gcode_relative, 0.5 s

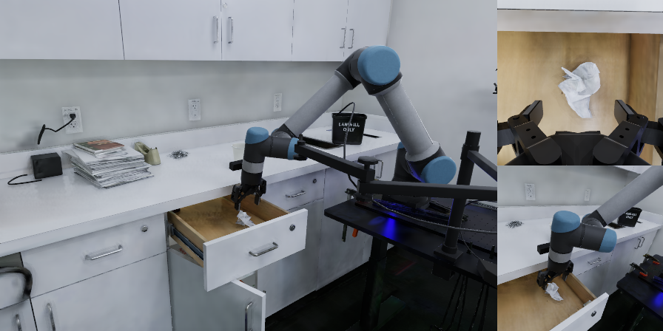R 333 563 -63, 18 -1 -98, -3 -100 0, 85. Camera -559 1314 457, 73 -62 -30, -64 -76 1

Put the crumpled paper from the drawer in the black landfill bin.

G91 G1 X-1.3 Y-0.5 Z-0.1 A-0.2 B0.0 C0.3 S85.0
